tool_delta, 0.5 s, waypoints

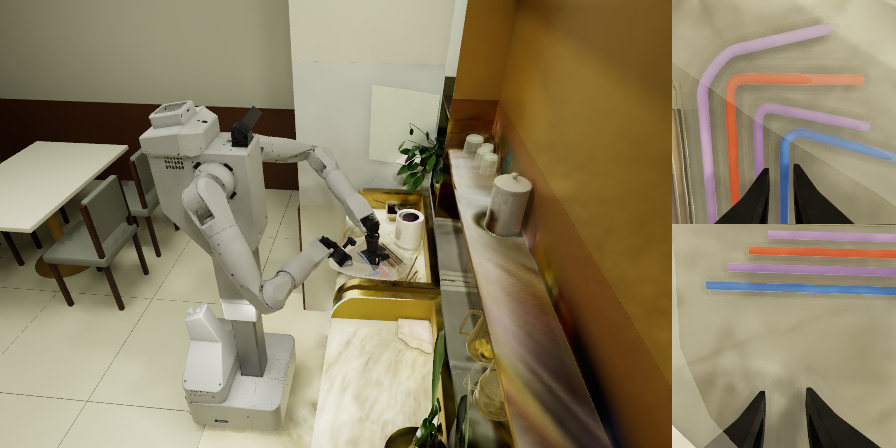R 64 1339 1627, 56 76 35, 53 0 -85, 25. L 184 1333 1588, 13 97 -20, -87 2 -50, 15. Base. Camera 1355, 0 56 83, 100 0 0

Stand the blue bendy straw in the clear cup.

R497500501499498500500 L496502503499499500501 B500500500
